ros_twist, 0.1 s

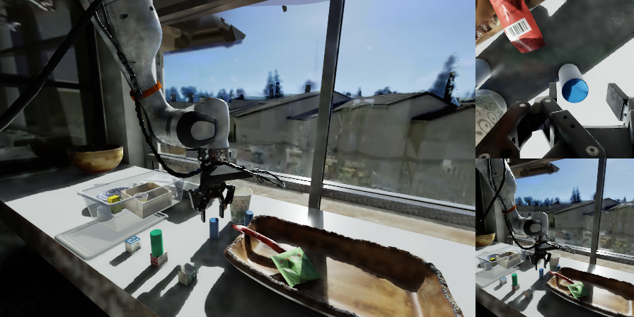R 554 -58 74, -2 0 -100, -87 50 1, 56. Camera 89 -414 389, 84 49 -22, 51 -86 2

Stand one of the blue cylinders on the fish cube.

twist: {linear: {x: 0.001, y: 0.001, z: -0.032}, angular: {x: 0.00, y: 0.00, z: 0.00}}
gripper: {position: 0.056}
